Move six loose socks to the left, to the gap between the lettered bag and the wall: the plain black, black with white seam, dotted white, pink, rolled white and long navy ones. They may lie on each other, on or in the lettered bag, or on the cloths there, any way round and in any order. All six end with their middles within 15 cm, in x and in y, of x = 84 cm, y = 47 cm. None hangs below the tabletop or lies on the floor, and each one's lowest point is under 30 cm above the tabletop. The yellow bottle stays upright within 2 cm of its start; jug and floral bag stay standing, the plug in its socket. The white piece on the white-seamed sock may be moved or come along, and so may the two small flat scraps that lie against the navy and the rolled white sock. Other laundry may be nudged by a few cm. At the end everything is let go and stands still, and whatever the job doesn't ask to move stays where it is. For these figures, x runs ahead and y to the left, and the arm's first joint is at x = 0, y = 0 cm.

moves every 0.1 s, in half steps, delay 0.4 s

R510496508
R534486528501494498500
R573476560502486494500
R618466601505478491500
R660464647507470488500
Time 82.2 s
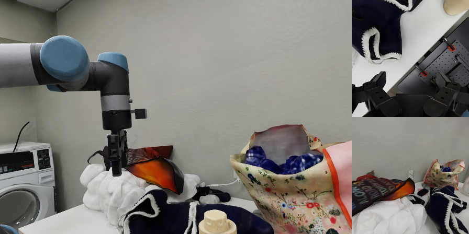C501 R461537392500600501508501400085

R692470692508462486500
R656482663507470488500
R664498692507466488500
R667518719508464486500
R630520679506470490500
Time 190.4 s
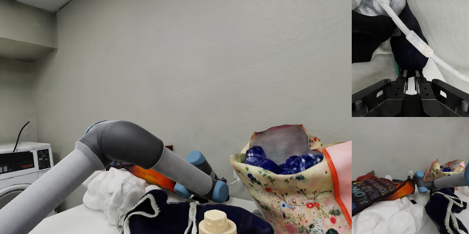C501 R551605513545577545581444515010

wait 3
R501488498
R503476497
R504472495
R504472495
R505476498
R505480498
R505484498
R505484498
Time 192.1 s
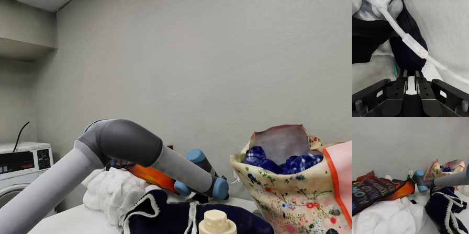C501 R550603513545577545581444515010

hold
hold
hold
hold
hold
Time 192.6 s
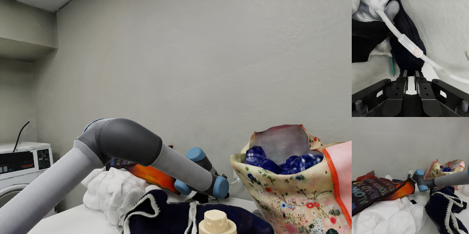C501 R551601513545577546581443515010

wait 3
R503504499498502499490
R516508493493506497490
R534514483482514495490
R556518470473522492490
R574520458462530487490
R588516444451536483490
R595508432443542480490
R595494421437544476490
R591478415434544472490
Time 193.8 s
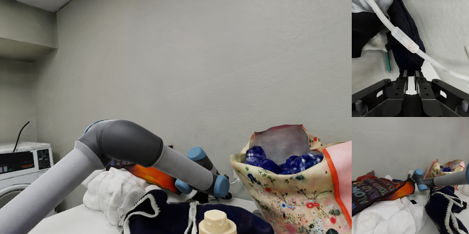C501 R555602511549578539581443514010

R581462413432542470490
R568448417432538470490
R555438425437534469490
R542436435444528472490
R531440448453522478490
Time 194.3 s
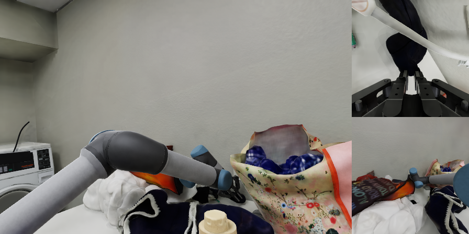C501 R569602500562578503577438515010

R519454462464516482490
R510470478476510489490
R504484489486506492490
R501494496493504497490
hold
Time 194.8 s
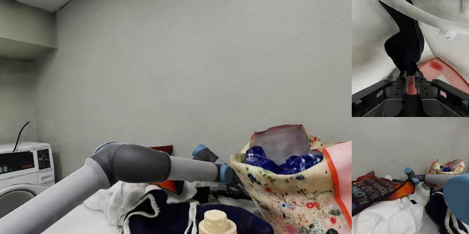C501 R578593489571564470570433522010

hold
R497504501
R497504501
R497504501
hold
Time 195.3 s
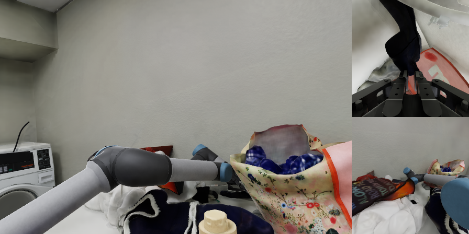C501 R579590487572558462568432525010

hold
hold
R502490501504500501490
R502460501516502504490
R501414503531504508490
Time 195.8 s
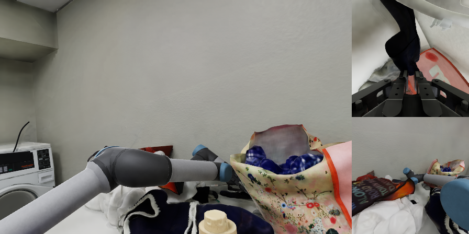C501 R579590487572558462569432525010

R496358500551508513490
R485302499568512518490
R468256494581514523490
R469296492566512519490
R451274488571514521490
R433260480572516524490
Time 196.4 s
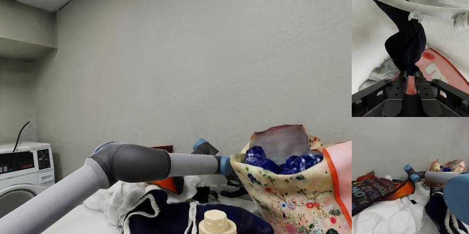C501 R579583488569564468571432517010

R443306482559512520490
R427292478560514521490
R419296475558514522490
R416306474556512522490
R428338476545510517490
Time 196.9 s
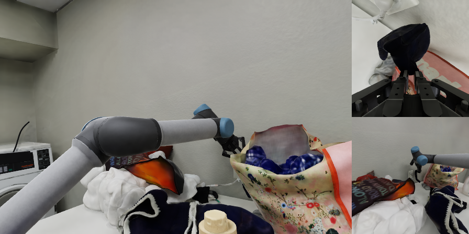C501 R573552488559580490579440487010

R448384480532506512490
R467426485519504507490
R483456489511502504490
R491474490506502502490
R497482492
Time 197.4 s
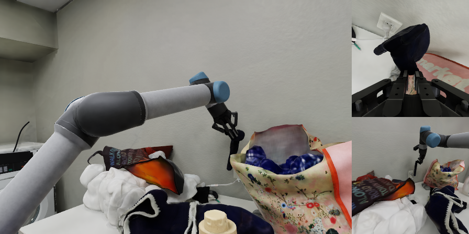C501 R562525485550586511583456467010

R498484493
R498488493
R500490496
R501492498
hold
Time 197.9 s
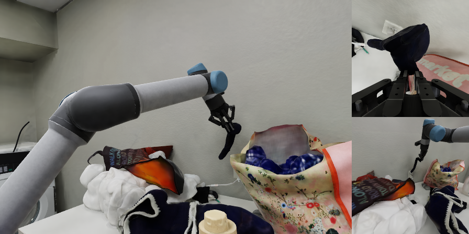C501 R559519484548587515584460463010

hold
hold
R494504515500494500490
R475508553499480497490
R444512607500460496490
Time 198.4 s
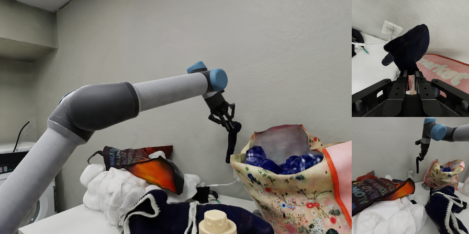C501 R559517483548586515584460463010

R405518669498436493490
R362524725497412490490
R382522690499426491490
R350524717498412489490
R318526732499402485490
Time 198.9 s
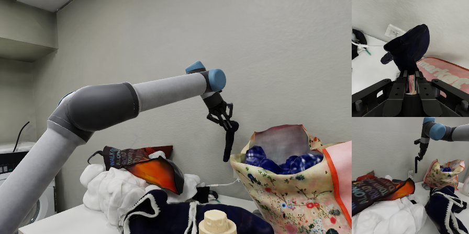C501 R556516488548586519586459469010

R348524688501420487490
R319526702502412484490
R300526702503410480490
R338522658504428484490
R330522653505428482490
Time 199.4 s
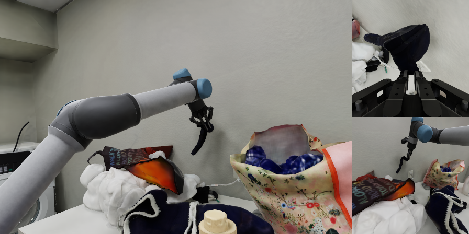C501 R536518519540584538589454507010

R341522634505434482490
R366520609503446486490
R403518578502462490490
R438516549500476494490
R466516528501486496490
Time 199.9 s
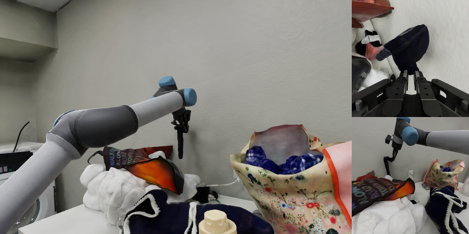C501 R510520546528580554574446541010

R481516516501492498490
R489514511
R493512506
R494510504
R497508503
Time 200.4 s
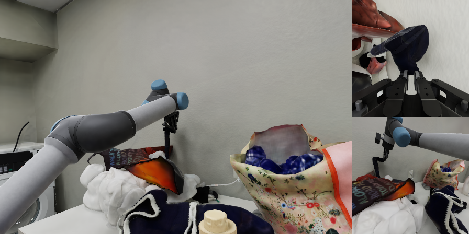C501 R497520556522577560562442553010

R499506502
hold
hold
hold
hold
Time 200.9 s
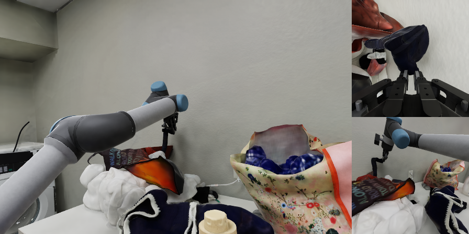C501 R495522557521577560561441554010

hold
hold
hold
hold
hold
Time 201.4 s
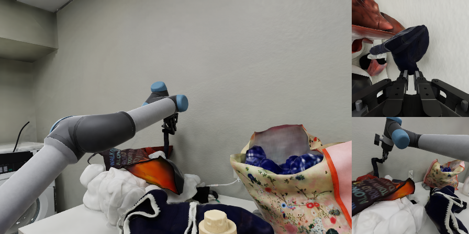C501 R495522557521577560561442554010

hold
hold
hold
hold
hold
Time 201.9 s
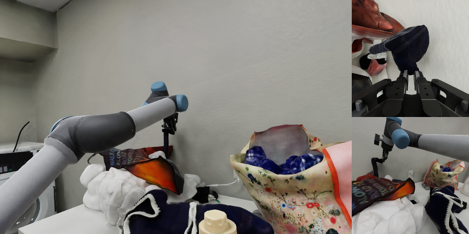C501 R495522557521577560561442554010

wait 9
R504590523495494509491
R506760552485484527491
R506754552486484525491
R503716542488488521491
R500728534489486524491
R498664523492490516491
R499620515495492513491
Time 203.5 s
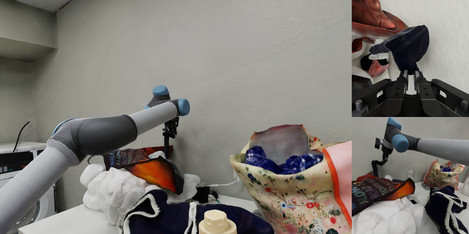C501 R496533560517579559562445556009

R497574507497496507491
R499540504
R499520502
R499512502
R499506502
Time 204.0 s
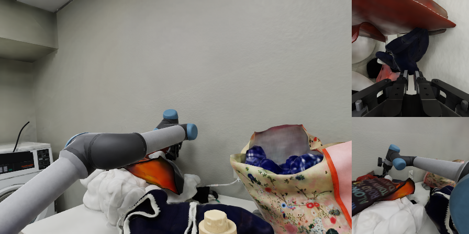C501 R496562565505583555563455563009

hold
hold
hold
R500494500
R500496500
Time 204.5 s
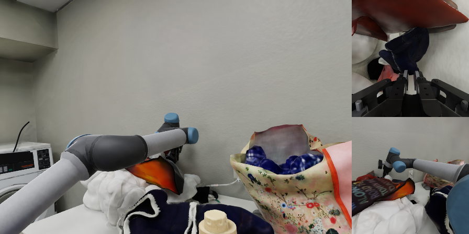C501 R496566565503584555563456563009

R498496499
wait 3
R500496500
R500490500500500500529
R500484500500500500529
R500484500500500500529
R500488500500500500529
R500492500500500500521
